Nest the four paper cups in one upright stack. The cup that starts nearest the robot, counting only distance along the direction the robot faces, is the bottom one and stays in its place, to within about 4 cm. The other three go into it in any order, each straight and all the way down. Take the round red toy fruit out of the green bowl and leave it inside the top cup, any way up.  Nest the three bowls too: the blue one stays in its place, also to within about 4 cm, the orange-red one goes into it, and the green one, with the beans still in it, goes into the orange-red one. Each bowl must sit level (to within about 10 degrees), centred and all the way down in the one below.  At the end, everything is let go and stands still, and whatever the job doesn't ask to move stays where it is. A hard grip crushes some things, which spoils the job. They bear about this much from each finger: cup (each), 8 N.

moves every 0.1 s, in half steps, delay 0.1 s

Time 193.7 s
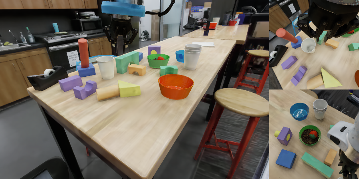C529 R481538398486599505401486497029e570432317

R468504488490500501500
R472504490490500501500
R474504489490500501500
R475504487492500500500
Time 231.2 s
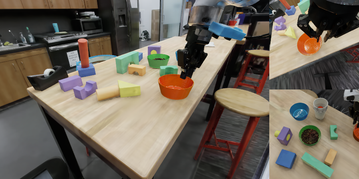C529 R543555364481597488416477450028e609422293

R499508496
R499504496
R497502497
R499502496
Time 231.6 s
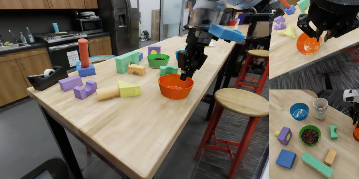C529 R543556364480597487416476451028e608422294

hold
hold
hold
hold
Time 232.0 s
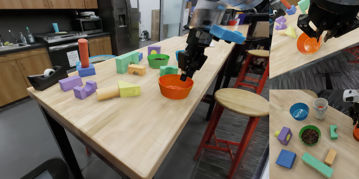C529 R543557364479597487417475450028e609422294

hold
hold
R500498500500500500472
R500498500500500500472
R500498500500500500475
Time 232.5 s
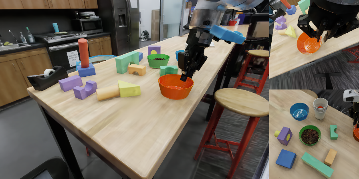C529 R543557364479597487417475450020e609422294

R500498500500500500485
R500498500500500500495
hold
hold
